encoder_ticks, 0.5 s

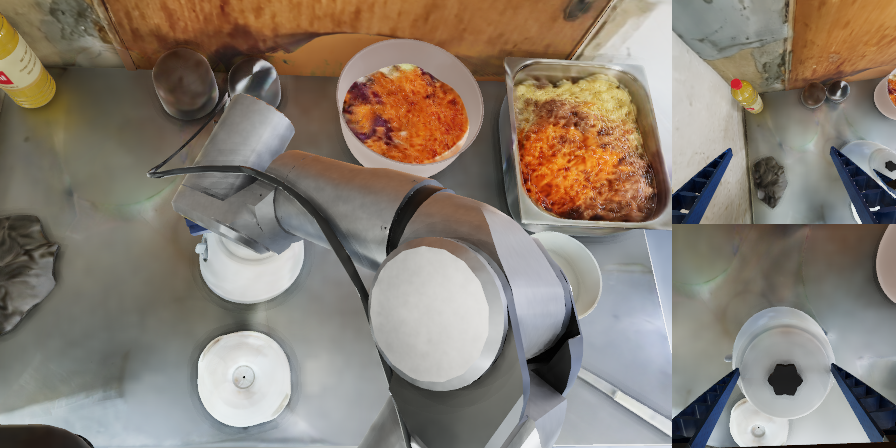R joints 48 -162 -57 -106 69 -49 138, 417 -126 183, 22 6 -97, 26 -96 0, 101. L joints 24 164 39 -55 -31 -71 -94, 537 219 506, 57 -8 -82, -14 -99 0, 101. Camera 156 -211 873, 35 -5 -94, -1 -100 5
2596,202,1401,845,2830,1495,3616,101,2318,3912,2492,1424,1692,1243,973,101

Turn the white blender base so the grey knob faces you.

2607,220,1388,845,2822,1493,3524,60,2318,3912,2492,1424,1692,1243,973,101
